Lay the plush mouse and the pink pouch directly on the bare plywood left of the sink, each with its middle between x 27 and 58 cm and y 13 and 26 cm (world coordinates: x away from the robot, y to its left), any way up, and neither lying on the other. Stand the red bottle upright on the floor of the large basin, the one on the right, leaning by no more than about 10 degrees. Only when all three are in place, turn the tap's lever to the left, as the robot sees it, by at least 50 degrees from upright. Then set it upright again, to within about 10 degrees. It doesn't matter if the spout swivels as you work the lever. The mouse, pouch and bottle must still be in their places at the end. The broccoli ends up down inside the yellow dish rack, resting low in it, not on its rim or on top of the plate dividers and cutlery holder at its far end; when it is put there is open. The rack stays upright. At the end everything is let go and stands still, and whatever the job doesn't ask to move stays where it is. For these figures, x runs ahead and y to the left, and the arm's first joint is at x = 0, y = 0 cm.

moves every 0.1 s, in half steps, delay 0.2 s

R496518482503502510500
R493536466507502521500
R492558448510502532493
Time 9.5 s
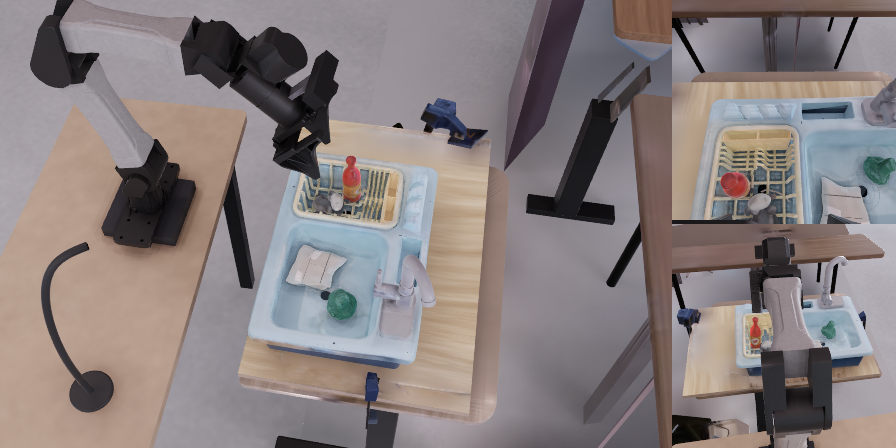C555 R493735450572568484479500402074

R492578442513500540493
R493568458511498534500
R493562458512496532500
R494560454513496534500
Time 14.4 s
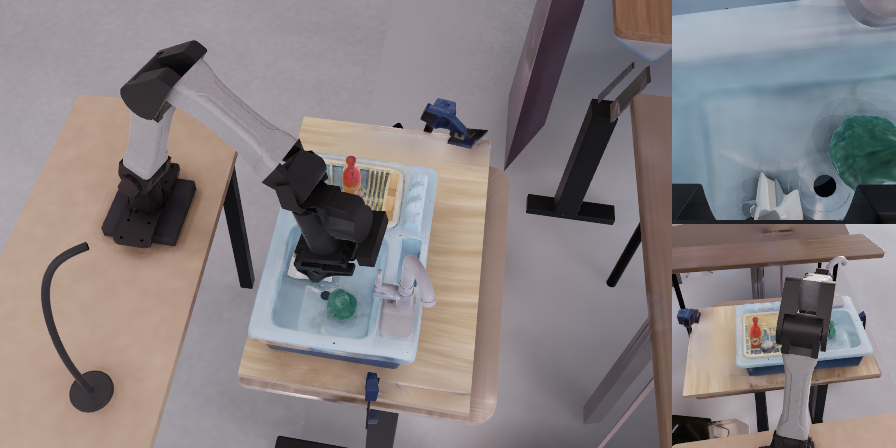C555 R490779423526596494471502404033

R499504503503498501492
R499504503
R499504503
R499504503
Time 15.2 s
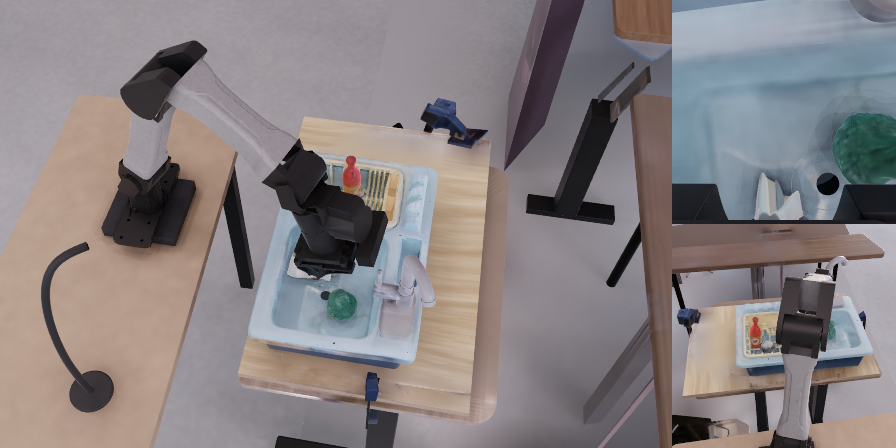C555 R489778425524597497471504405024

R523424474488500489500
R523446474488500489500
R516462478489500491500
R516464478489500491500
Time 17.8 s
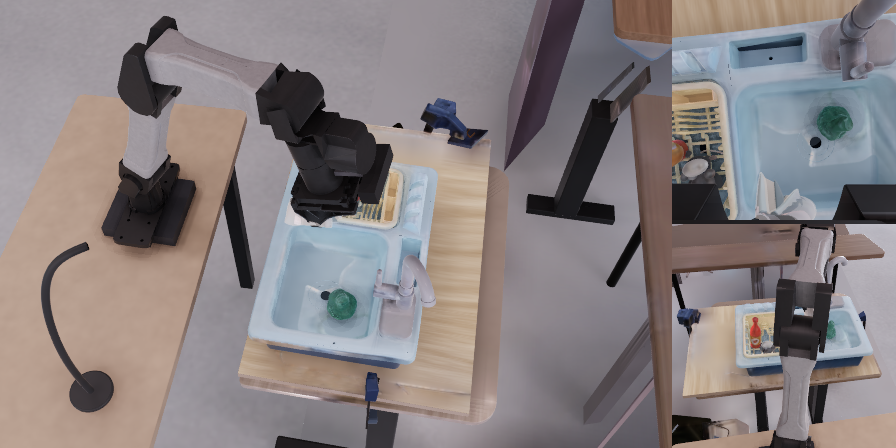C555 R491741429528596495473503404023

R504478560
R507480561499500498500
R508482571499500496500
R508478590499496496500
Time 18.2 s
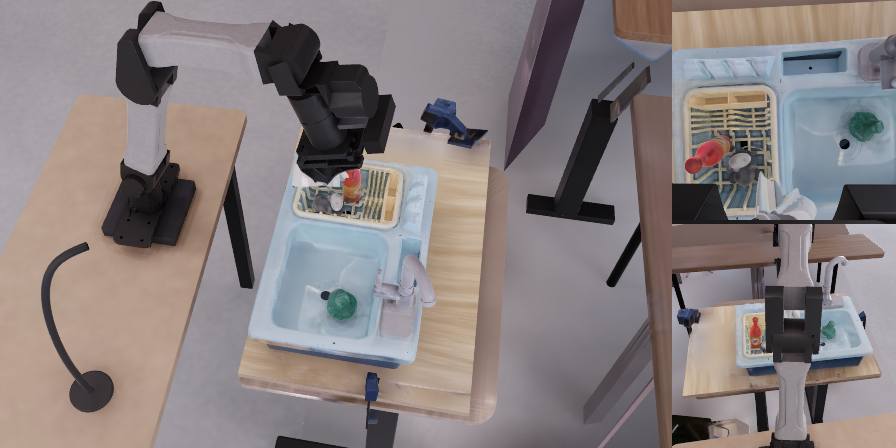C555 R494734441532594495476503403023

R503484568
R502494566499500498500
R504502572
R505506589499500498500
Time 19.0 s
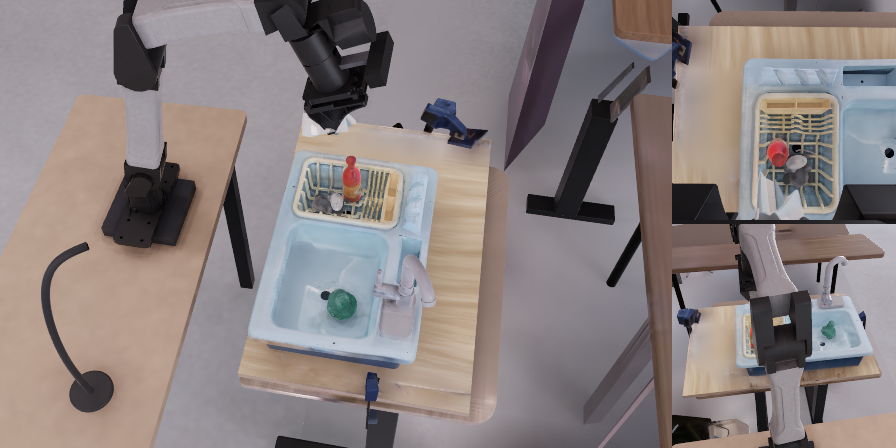C555 R497729464540592495482503402023

R500542567500498515500
R503556562501500516500
R506570565502500518500
R506582578501500523500
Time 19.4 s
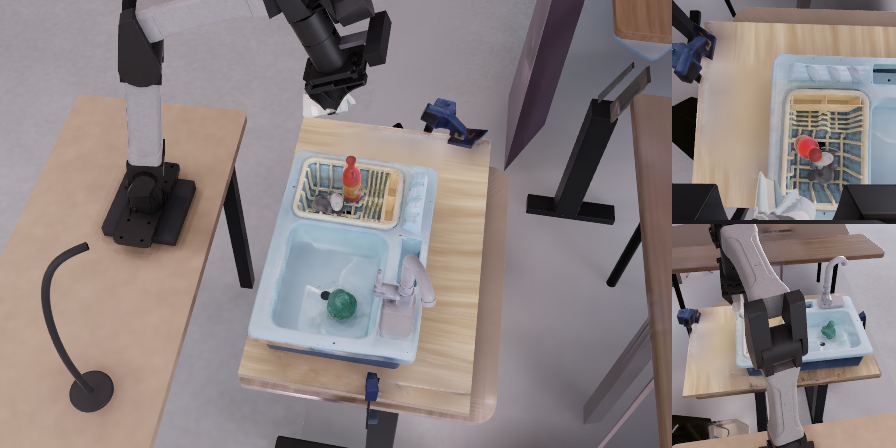C555 R497729475540591497484503401023

R502576565501500523500
R500578561500500521500
R501580563500500519500
R501590575498498521500
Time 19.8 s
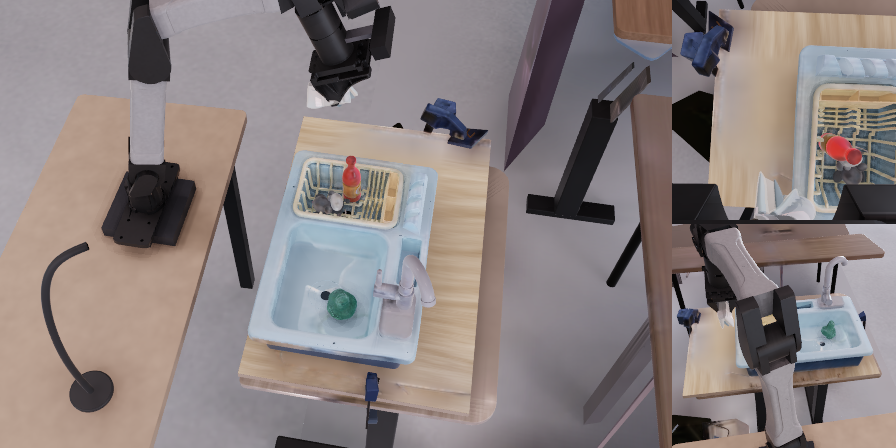C555 R499735485538593499485504401023

R498582559498498521500
R496592552497498522500
R496598547498498520500
R495612556498498521500
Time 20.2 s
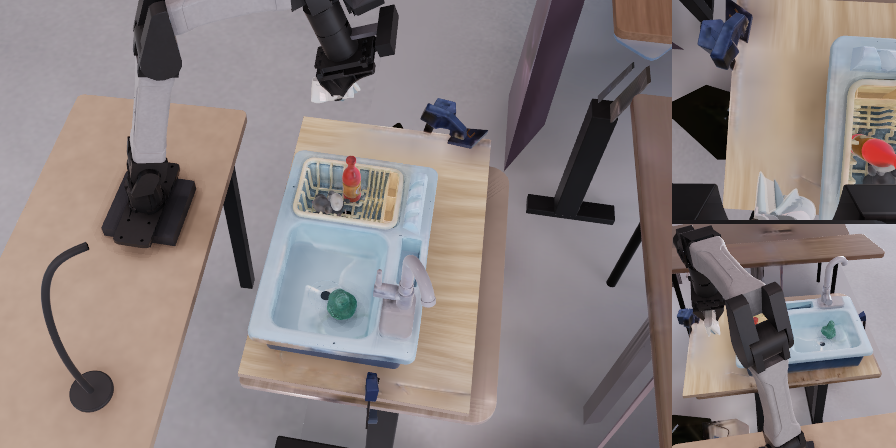C555 R500741494536593500487505401023

R487598544497498524500
R483604533497500522500
R487610525497500516500
R483624524497500516500
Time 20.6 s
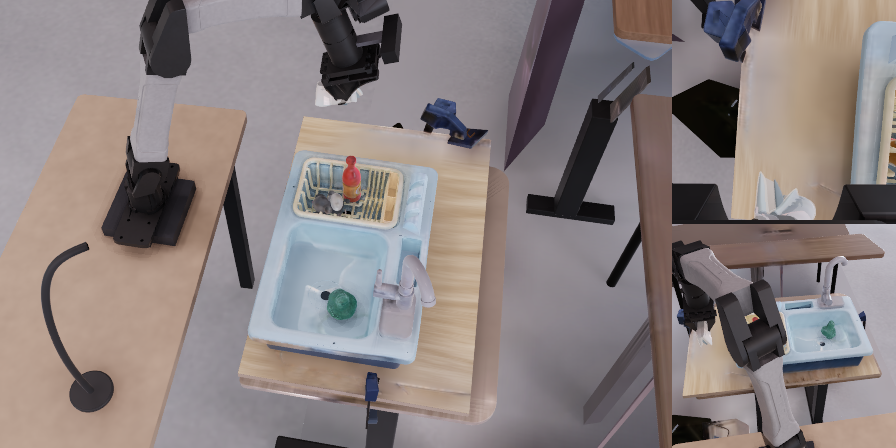C555 R502751501533594501488505401023

R474604519493498519500
R475602512493498519500
R479602507495498516500
R476606503495500516500
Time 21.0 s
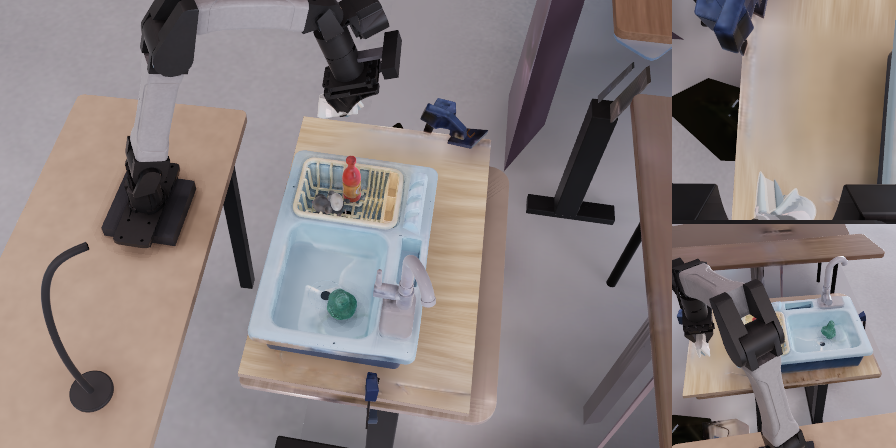C555 R502761504533594502488506401023

R471602501493500519500
R471590501493500519500
R473580502493498519500
R475574502495498516500
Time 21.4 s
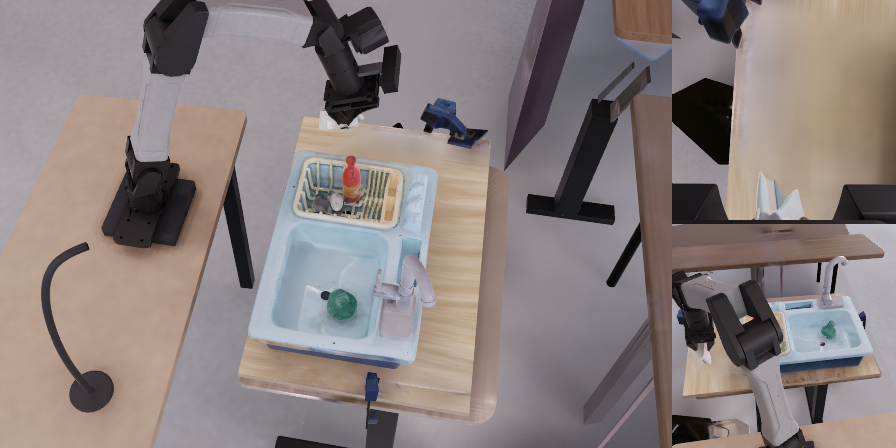C555 R503770504534594502488506401023

R473572502495498516500
R472570503495498516500
R472568503495498516500
R471568501495498516500
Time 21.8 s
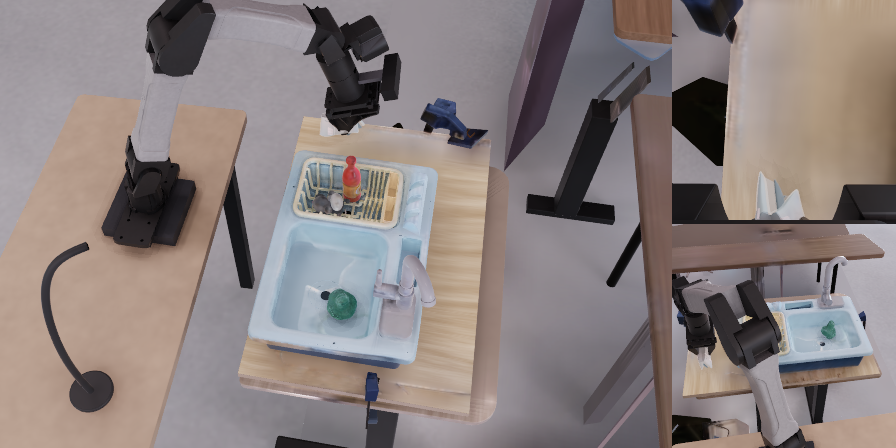C555 R503774504533594502488506401023

R471564501495498516500
R471562501495498516500
R471558501495498516540
R471554501495498516540
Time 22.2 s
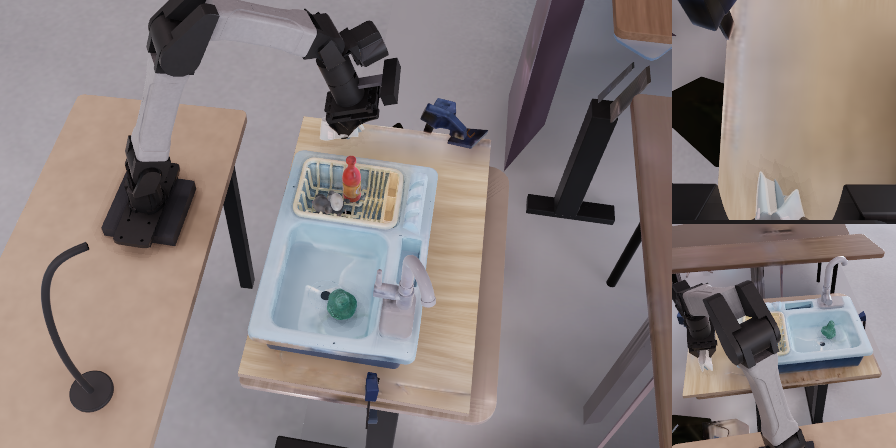C555 R503777504534594502488506401023

R471552501495498516538
R472552503495498516516
R472552503495498516500
R471552501495498516500
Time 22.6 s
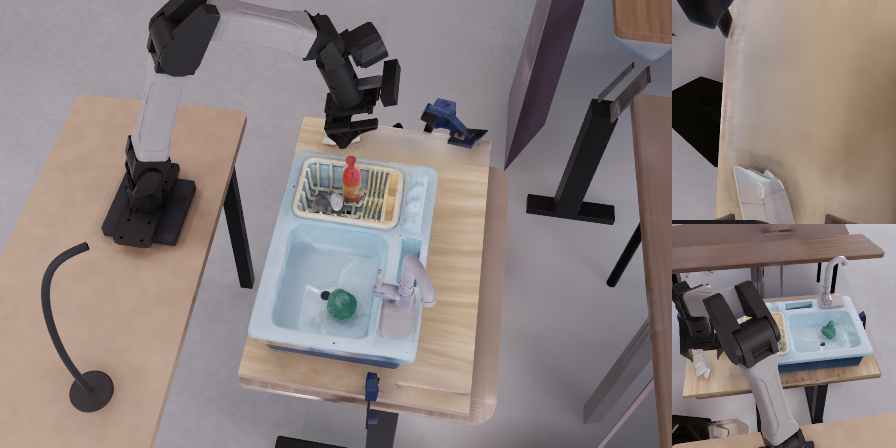C555 R503777504533594502488506401072

R475542502494498514500
R486522502499500509500
R494504502
hold
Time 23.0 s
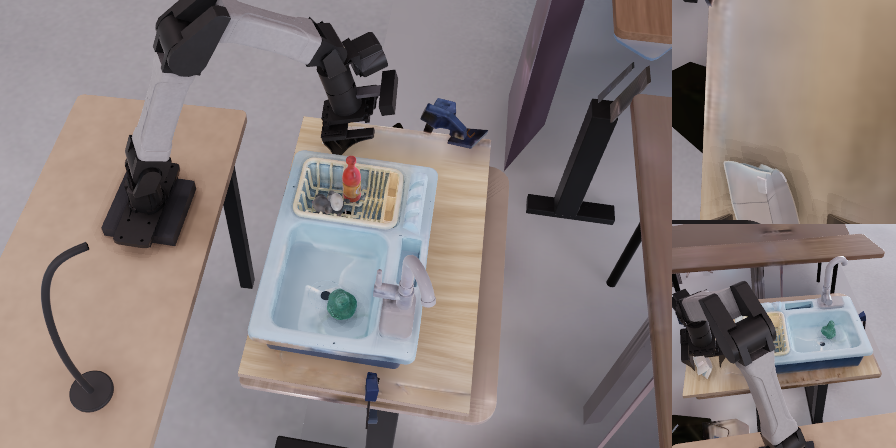C555 R500783504527596500488503401074

hold
hold
hold
hold
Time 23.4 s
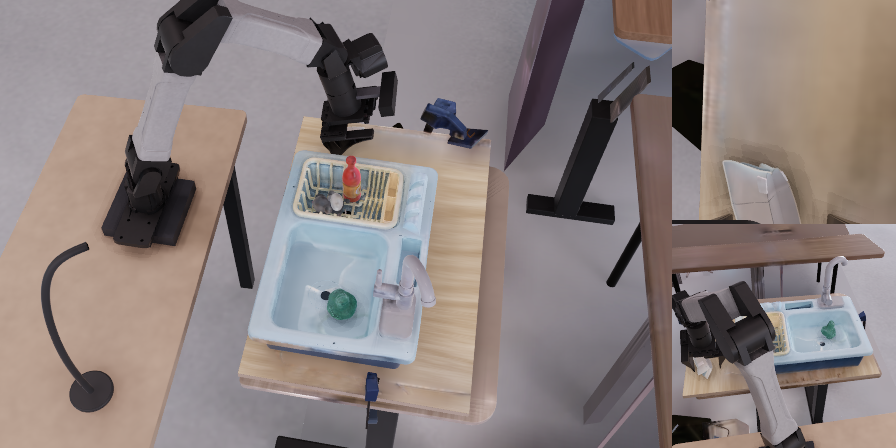C555 R499784504527596499488503401074

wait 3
R502472499
R502444499
R513400502
R532358507506498486500
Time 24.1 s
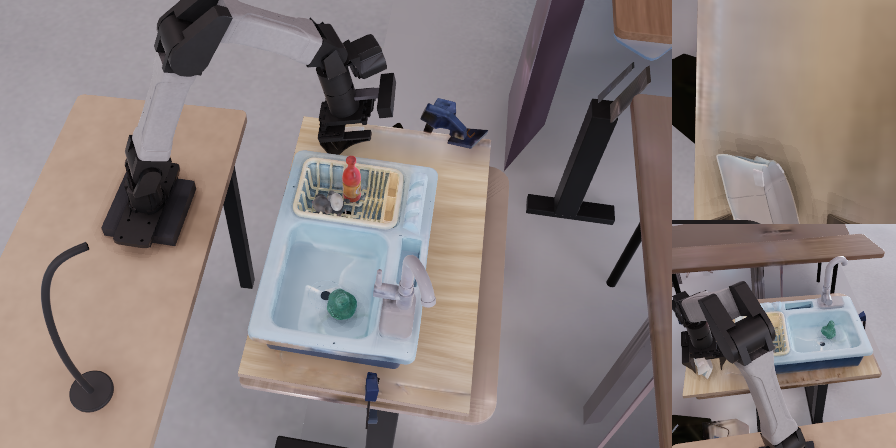C555 R497784503522597498488500401074

R537338492507500481500
R534334476506500479500
R530348444504502480489
R524364419501502483489
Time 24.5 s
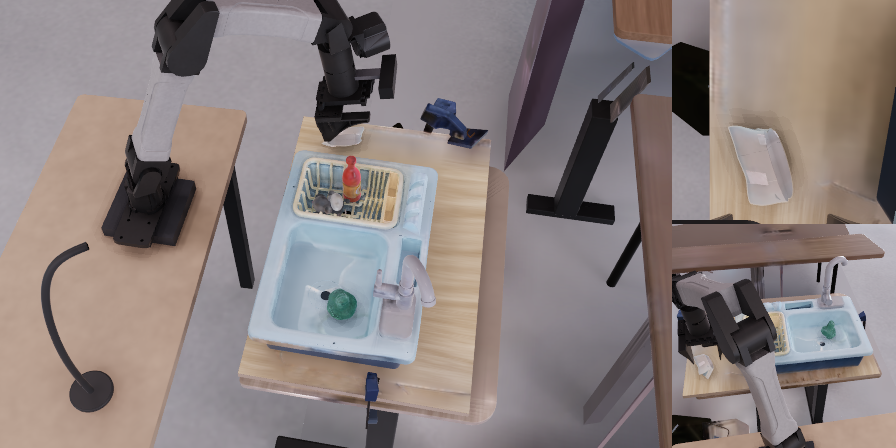C555 R496768502518598496487498401074

R520392410499500484491
R519412414500498479494
R512424420497496478500
R508438445498494482500
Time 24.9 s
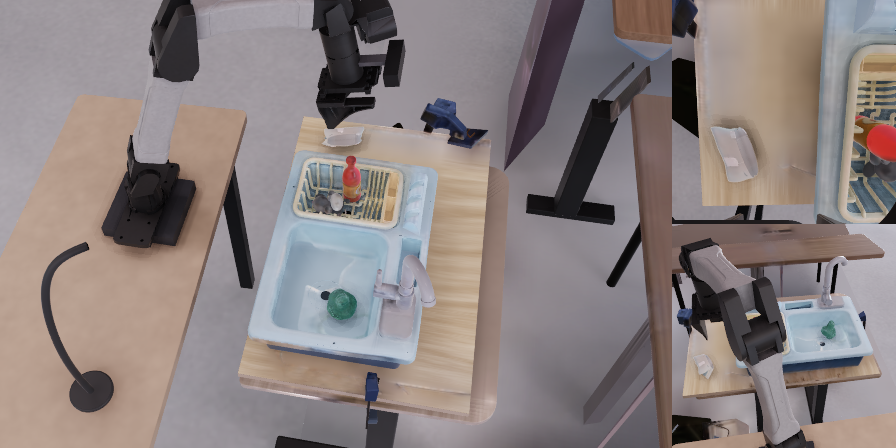C555 R498751490520598495482498402055

R508442445498496475493
R509448443497496470494
R505452437497498470500
R496460440495496477500
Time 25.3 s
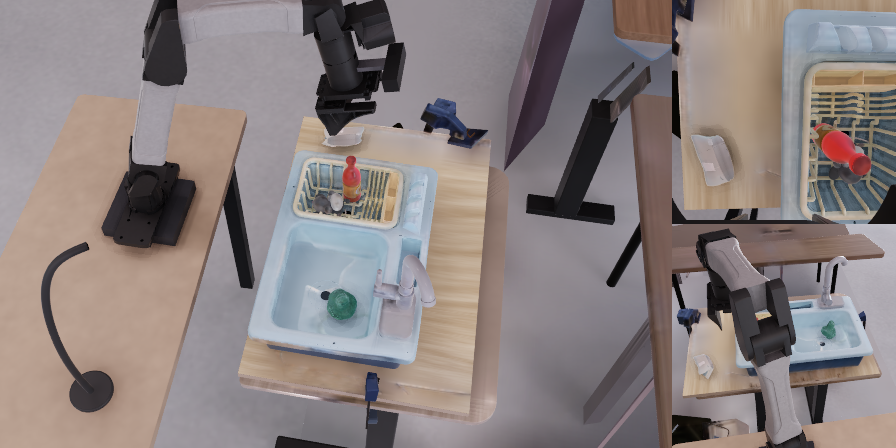C555 R499746480526596494481499402049

R498472454495496483500
R499478463495496485500
R498480467496496487500
R497478470498496486500
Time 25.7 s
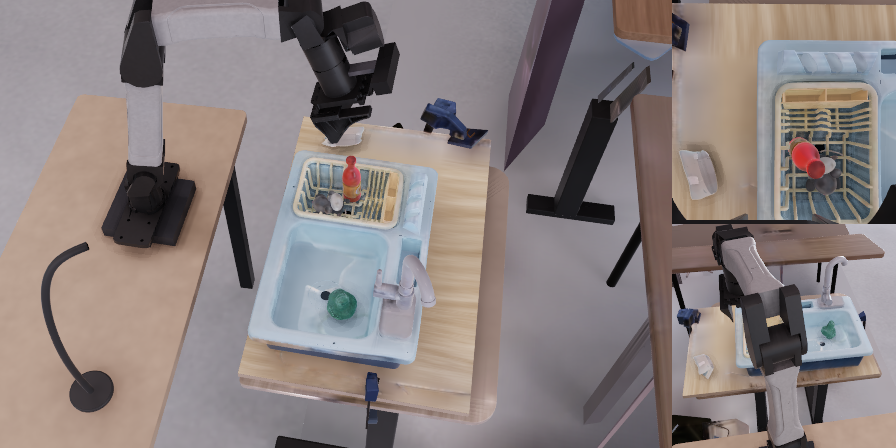C555 R499742472536593492480500402050

R500476473498496486500
R498476475498496486500
R499476477498498486500
R499478477498498488500
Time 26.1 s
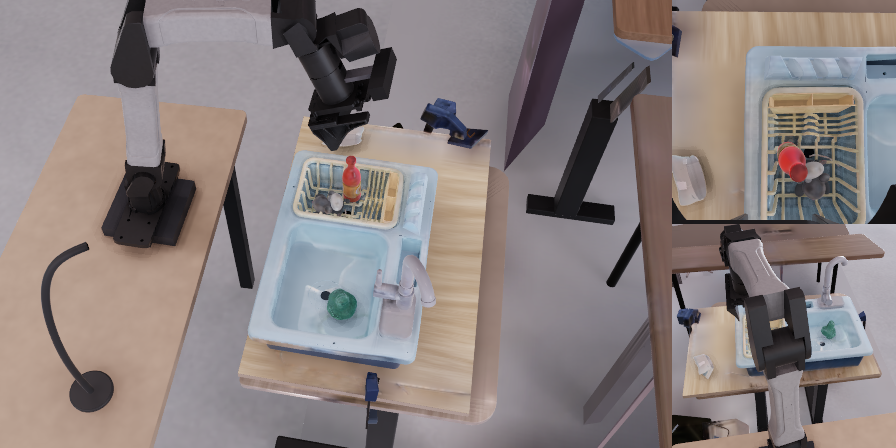C555 R499742468539592492480499402050

R500478481496498489500
R500480487497496490500
R499480492498496492500
R499480492498496492500
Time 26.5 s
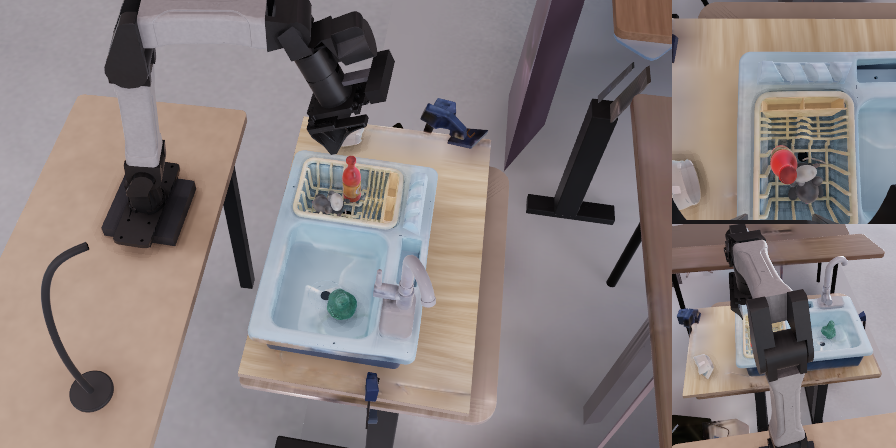C555 R499742466541591491480500402050

R499480492499498492500
R499480492499498492500
R500482494499498492500
R499488498
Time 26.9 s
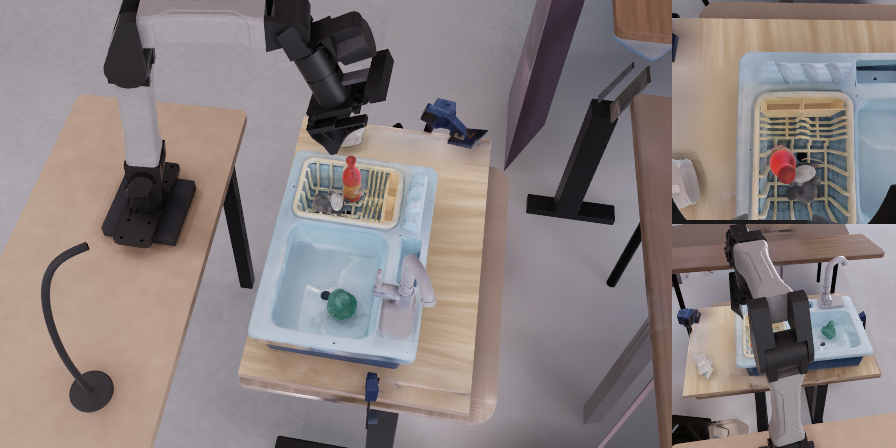C555 R499741466542590491480499402050

hold
hold
hold
hold
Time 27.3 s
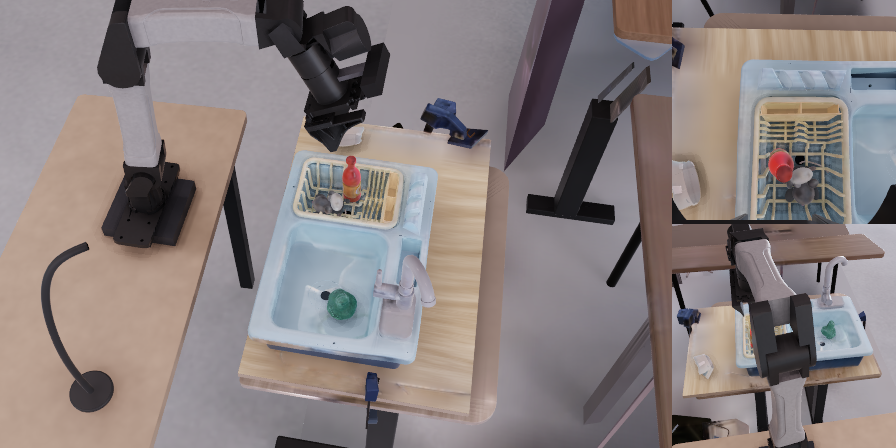C555 R498739465545589491481500402050

hold
R511518496
R519534494
R529558493
R533576492500500506500
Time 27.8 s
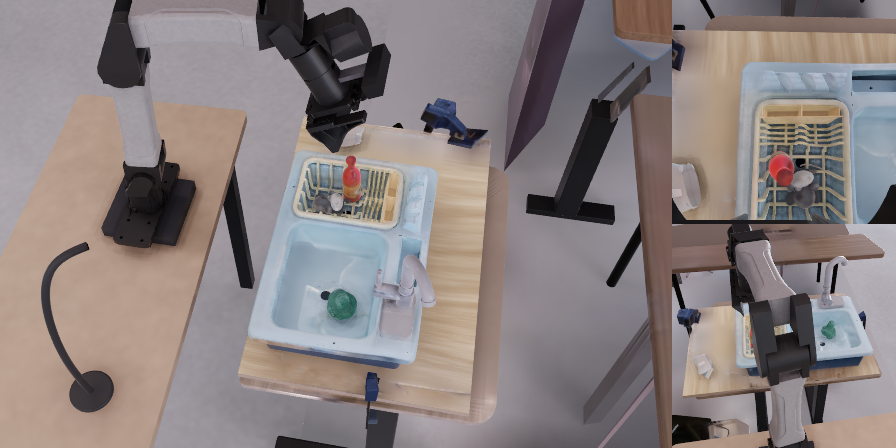C555 R500739465546588491481500402050

R531576492499500509500
R522574495500500513500
R512552498499500511500
R508534498501500508500
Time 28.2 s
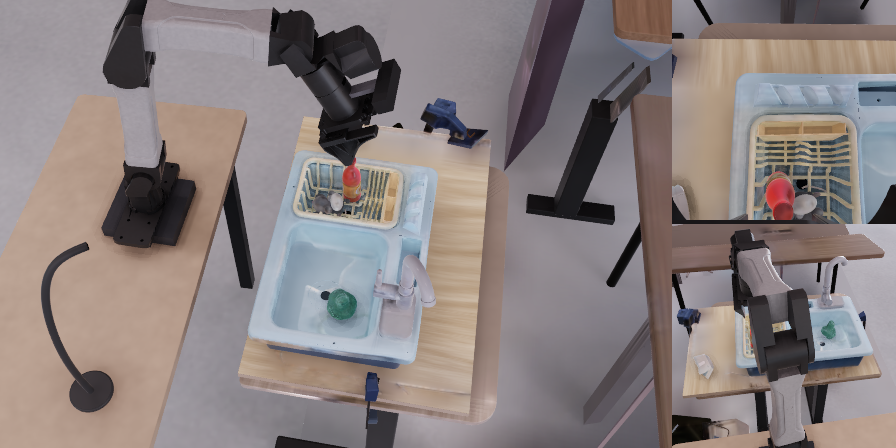C555 R505747464548587491481500402050

R504526499500500506500
R506526498500500506500
R504526499501500508500
R502526499501500508500
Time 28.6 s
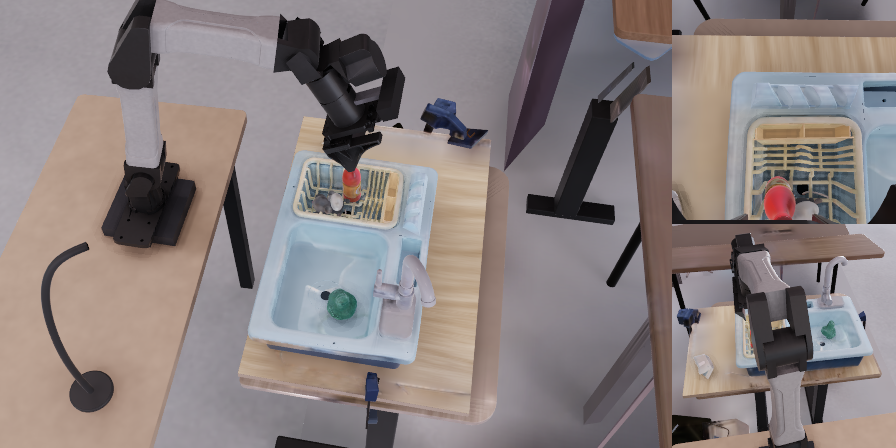C555 R506750463548587491481500402050

R504524501501500508493
R503524501500500506493
R503520501500500506487
R502508499499500503487
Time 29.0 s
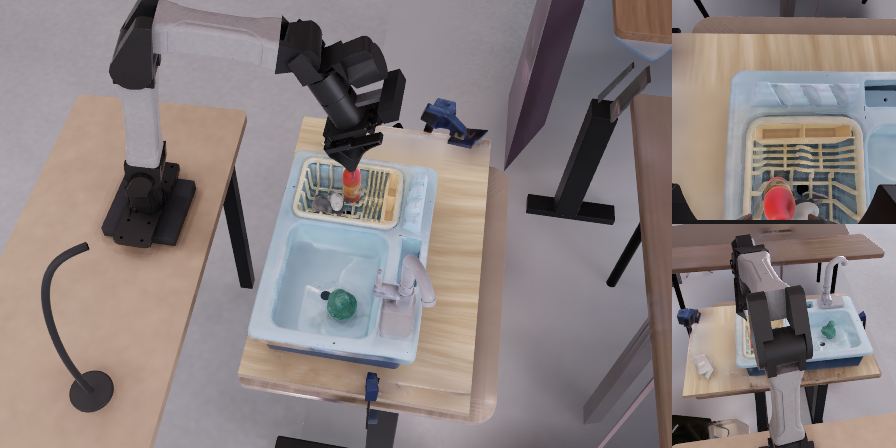C555 R506751463546588491481500402042

R503504501501500502487
R500500500500500500487
R502498499500500500487
R500496500500500500493
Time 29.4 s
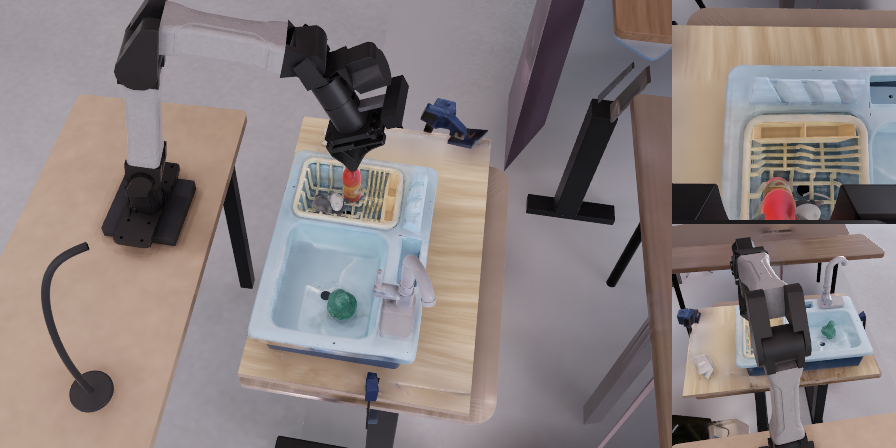C555 R507753463545589491481500402019

R500496500500500500495
R502496499499500498495
R502496499499500498495
hold
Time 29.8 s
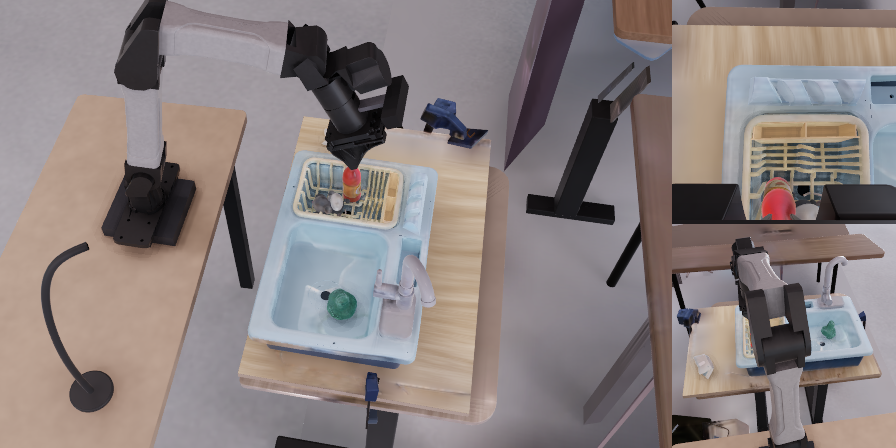C555 R507753463545589491481500402012

R500470500500500500504
R501444502
R508424499
R517418501499500490500
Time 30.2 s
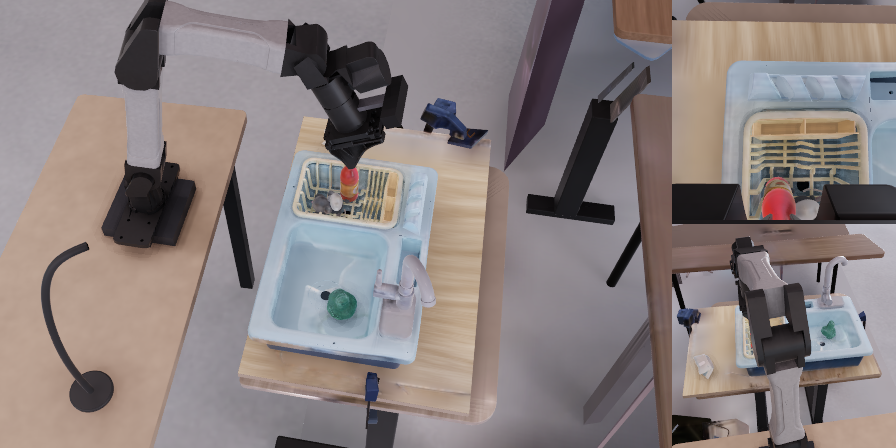C555 R505752463542590491481500402012

R513446500499500492500
R511474501
R504494501
R503498501
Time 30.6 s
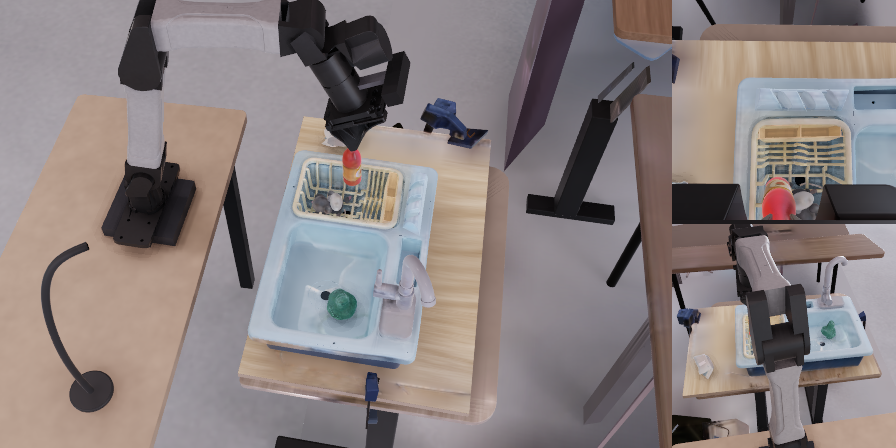C555 R506741463545589491481500402012

R504496501
R504494501
R504494501
R503496501
hold
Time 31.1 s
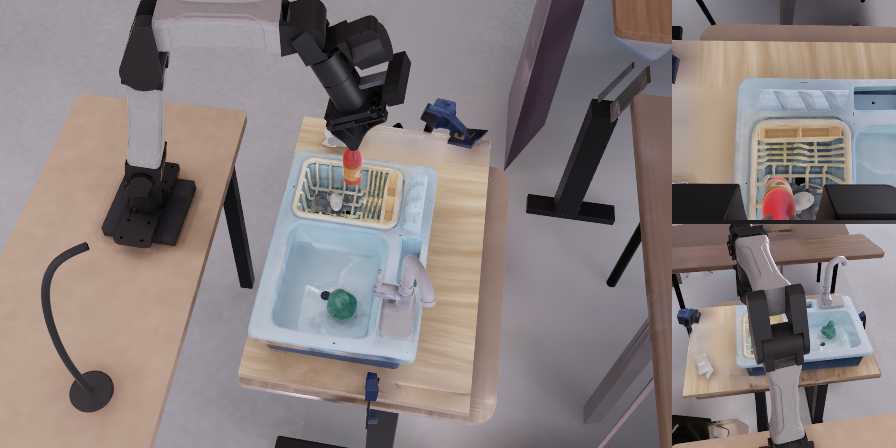C555 R507741463545589491481500402012

hold
R489488478
R477476455
R468464433
R467454422
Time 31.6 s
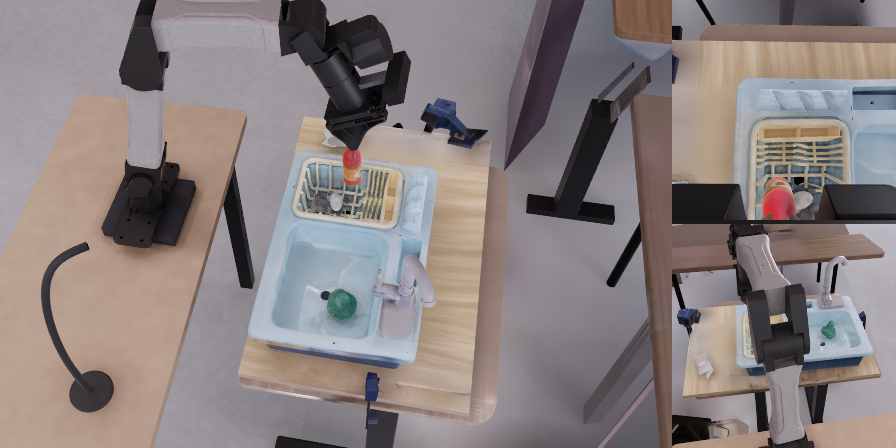C555 R505741461543590491481500402012

R464446427499496492500
R472450452499494490500
R470450453499492490500
R466452446499492490500
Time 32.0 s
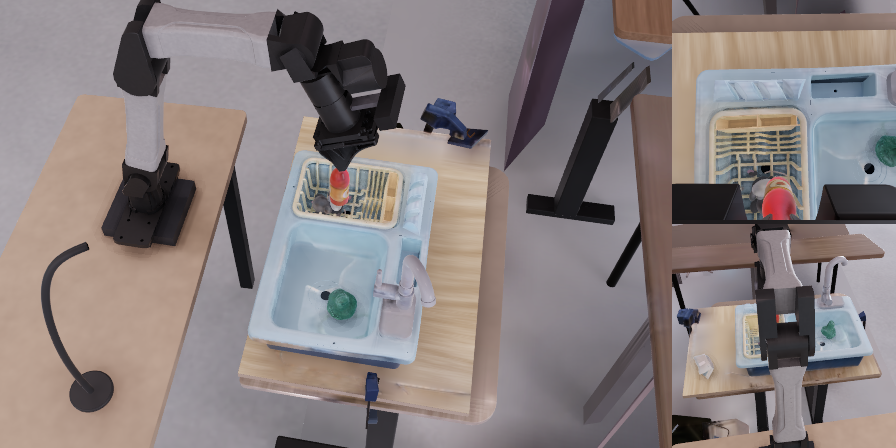C555 R501738449540591490478499402012

R459454431499494490500
R468458447497494490500
R471482457496492489500
R472506459497492490500
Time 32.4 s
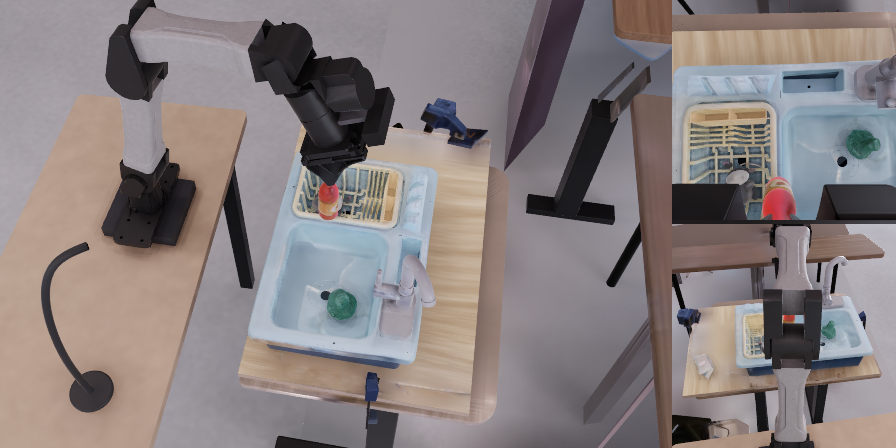C555 R496735438540591491478500402012

R462528453499494492500
R462554468
R473562488
R480556504
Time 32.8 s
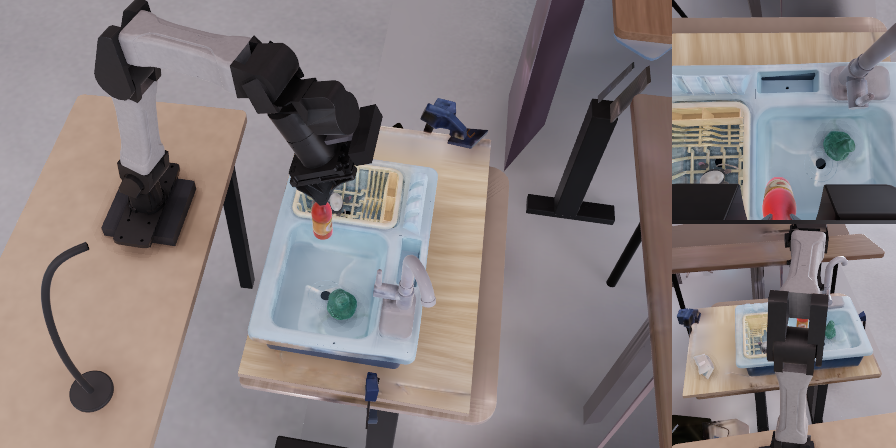C555 R493738430544589491479500402012

R483542505
R482528504
R482520504
R484516503
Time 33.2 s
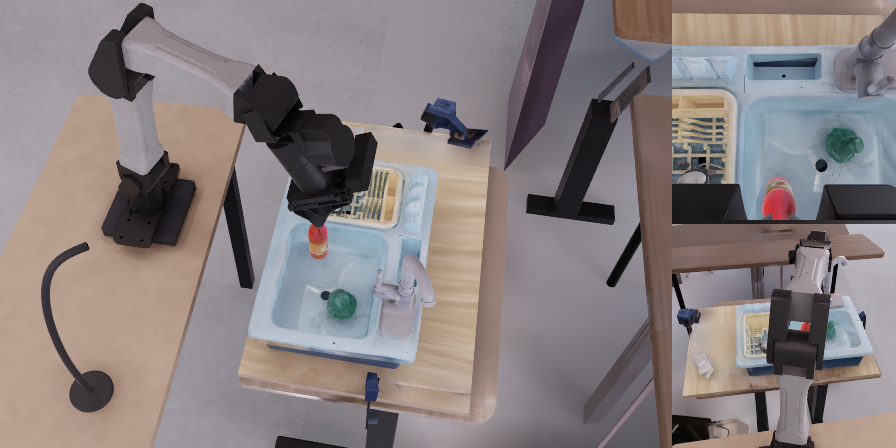C555 R492748428543590492481501402012

R485512505
R485512505
R487510504
R487510504
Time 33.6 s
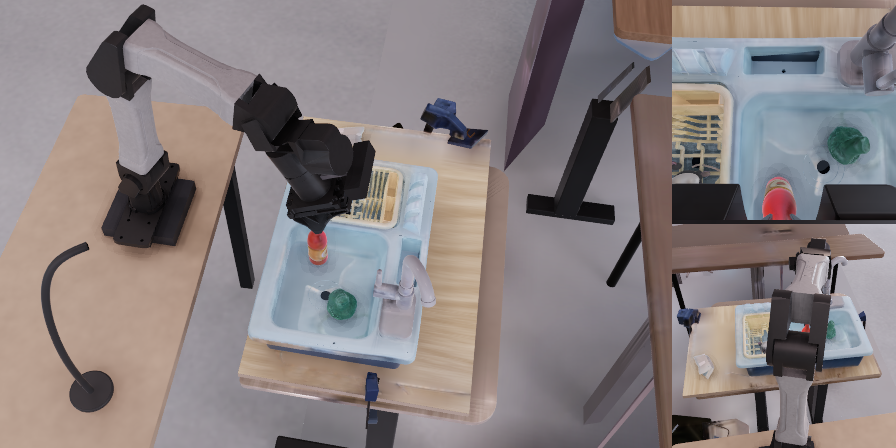C555 R491753428544590493481501402012

R487504504
R487500504
R487496504
R487498504
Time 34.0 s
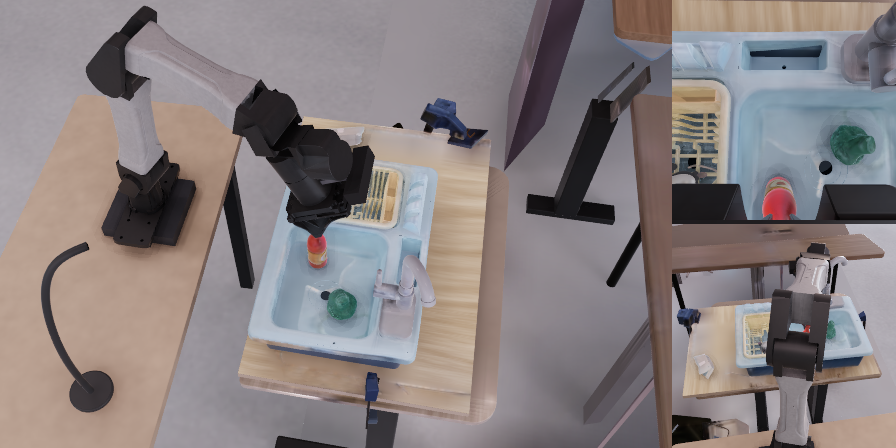C555 R491755429543590493481501402012

R487498504
R488496502
R487496504
R487496504499500496540
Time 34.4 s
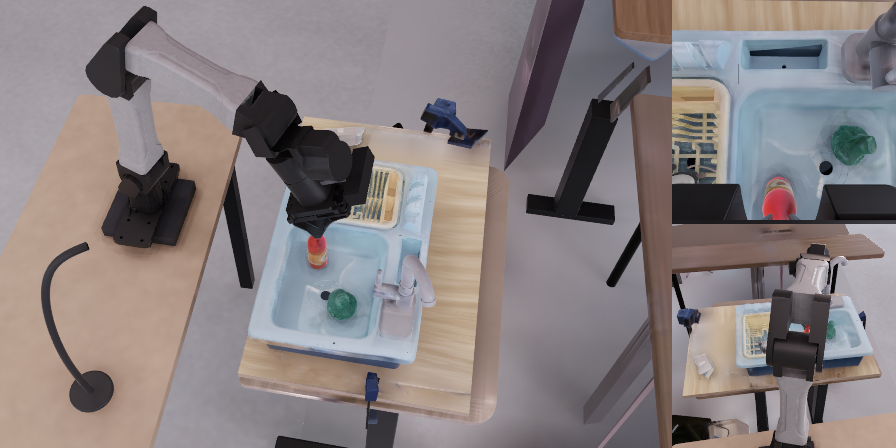C555 R491756429544590493482501402012

R487496504499500496540
R486494502499500496529
R490494501499500498508
R496496499
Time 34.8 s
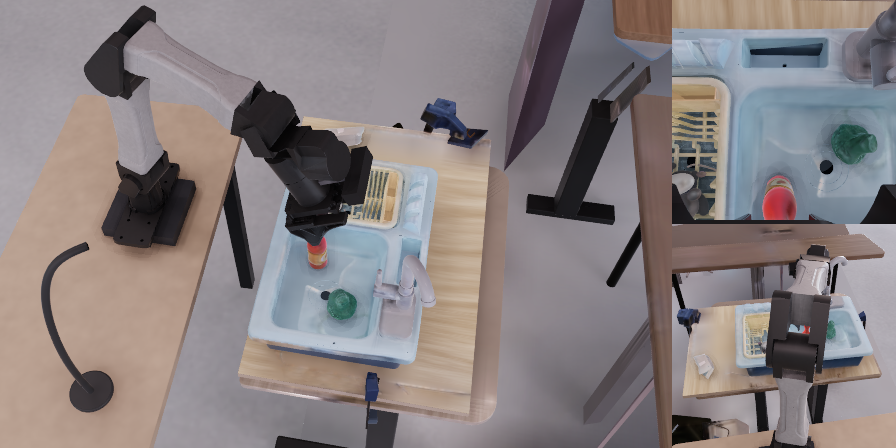C555 R490756429544589492482501402049

hold
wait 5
R498476501
R501452502
R508418504
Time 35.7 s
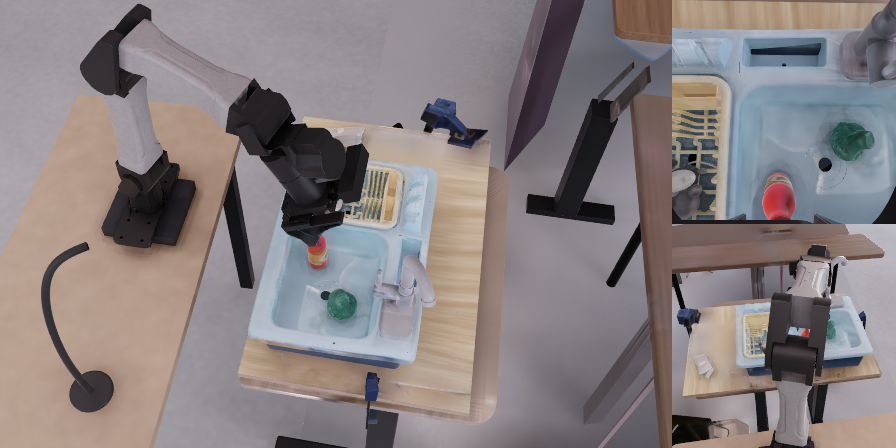C555 R489755429544589493482501402053

R525390505494500489500
R526414521496500499500
R524446534499498511500
R525492551502498527500
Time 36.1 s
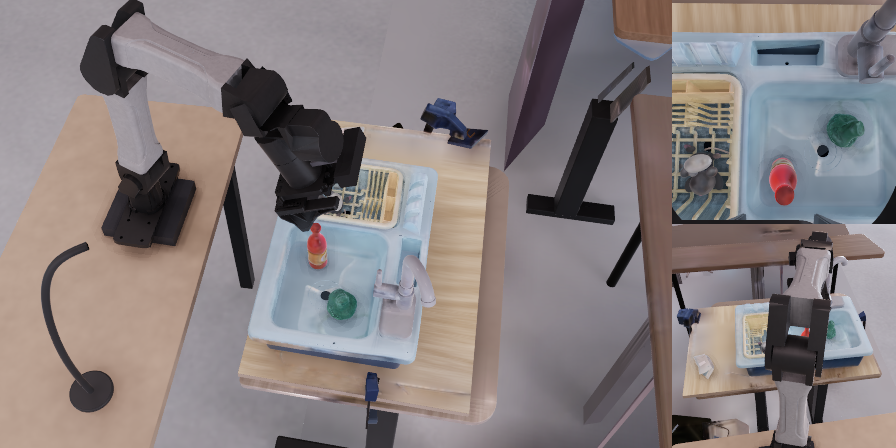C555 R487744430543590494482502402053

R525526553503498537500
R524550555500500527500
R526556557497502509500
R517546547496504499500
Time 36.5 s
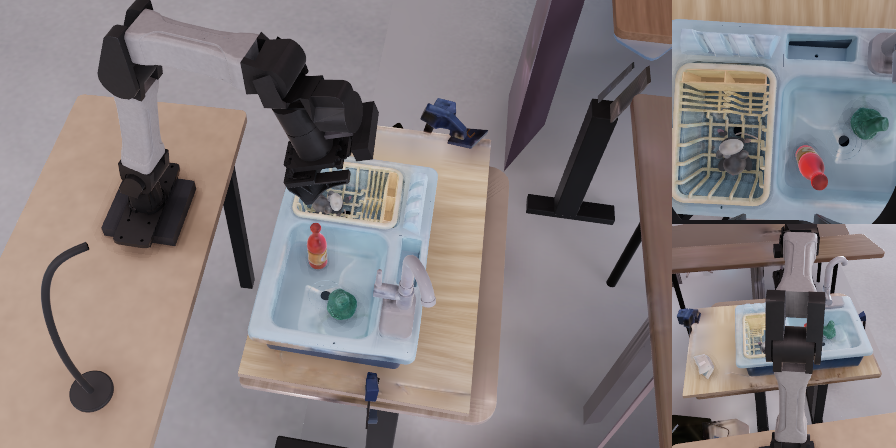C555 R489741440531595499487503401053

R503546549496504499500
R501532544496506493500
R503524541496504493500
R501522535496504495500
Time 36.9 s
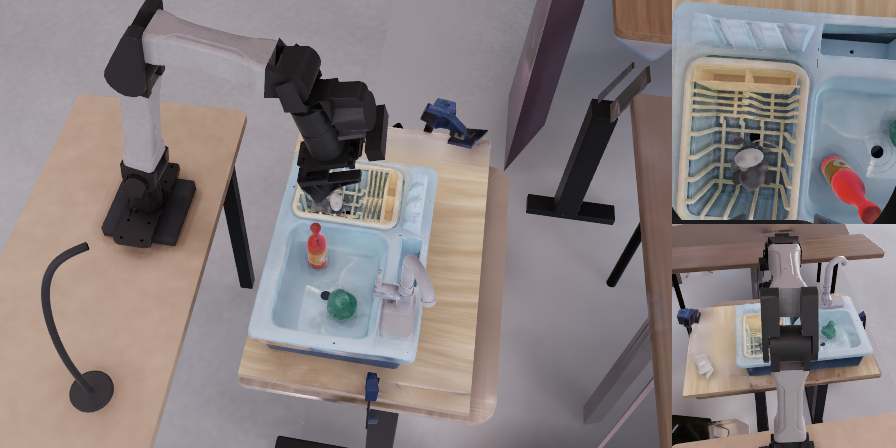C555 R492751449531595498489502401053

R503518528496504495500
R501516523497506497500
R502512518497504497500
R503510516497504497500
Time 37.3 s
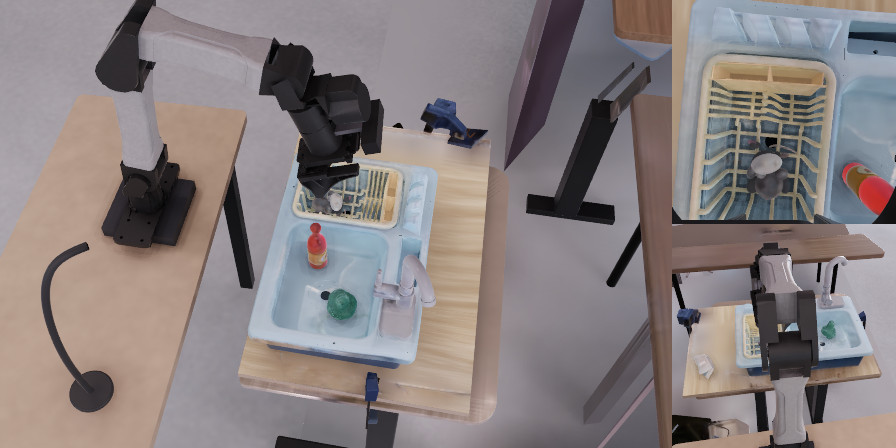C555 R492755454533594498490502401053

R503510516495504497500
R503508516495504497500
R503508516497504497500
R504506513
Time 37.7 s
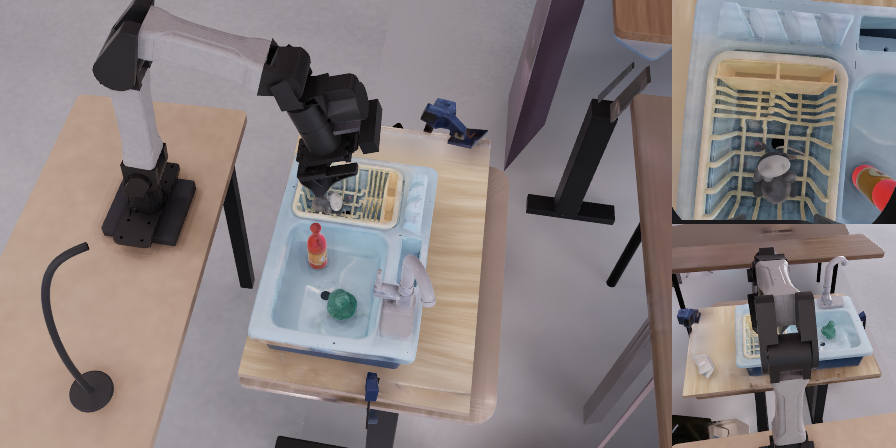C555 R492757456535594498490501401053

R503502510
R504498505
R503498503
R503498503
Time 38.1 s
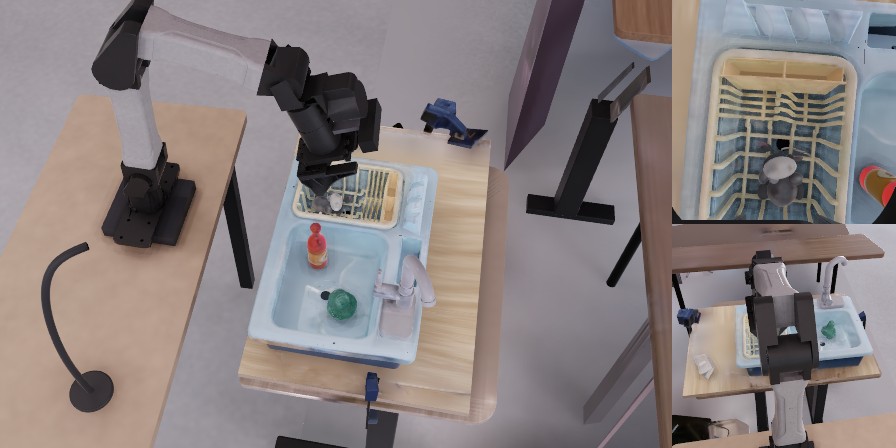C555 R492758457535594498489502401053

R503498503
R503498503
hold
hold
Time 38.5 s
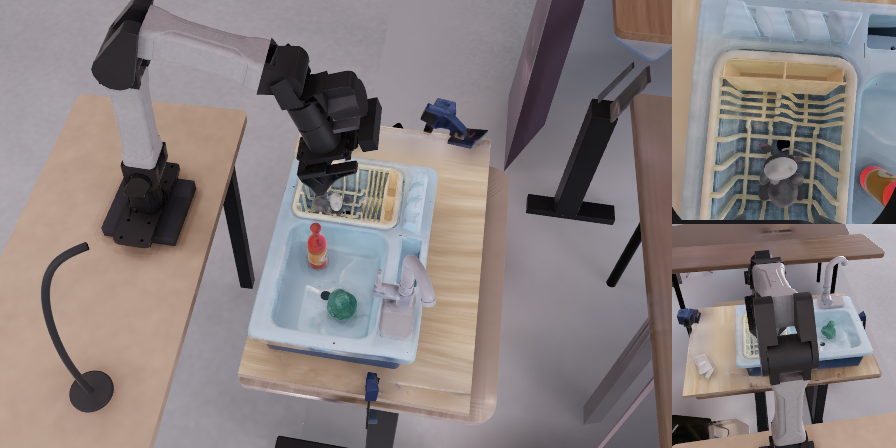C555 R492758458535594497488501401053

hold
hold
R508520499
R515540500
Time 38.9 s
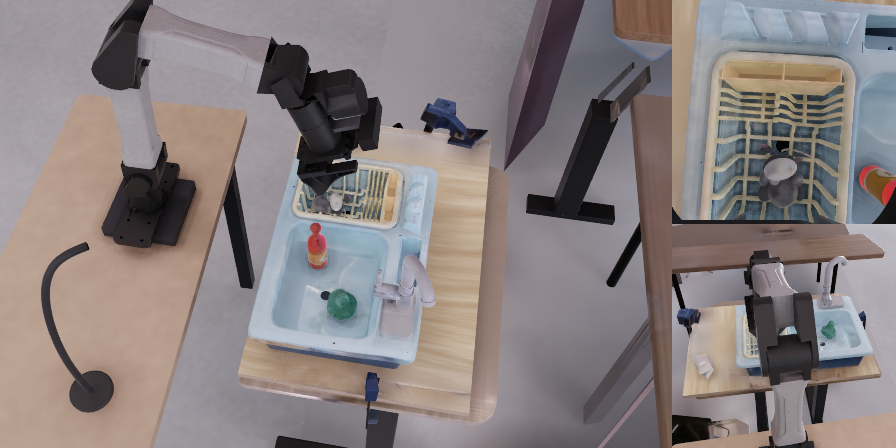C555 R492758458535593496488500401053

R518566498
R518586498500498506500
R513582500501498510500
R501578502500498515500
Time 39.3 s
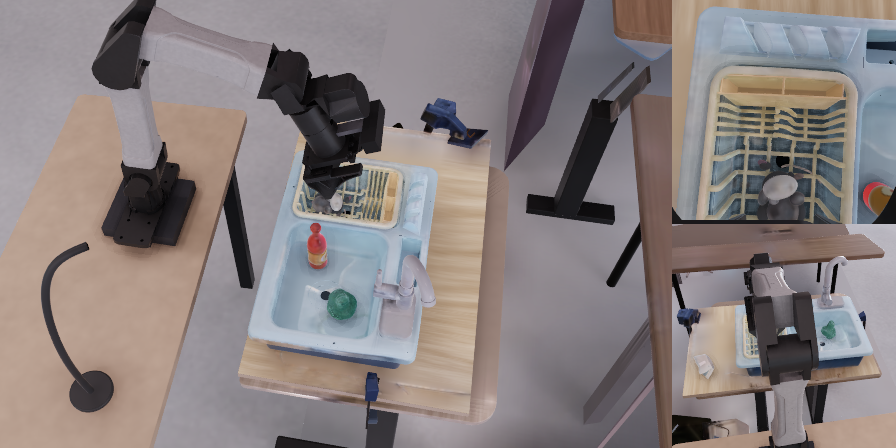C555 R497762457541591495488500401053

R502568499502498512500
R502554499501498510500
R496546499502498512500
R494536500501498510500
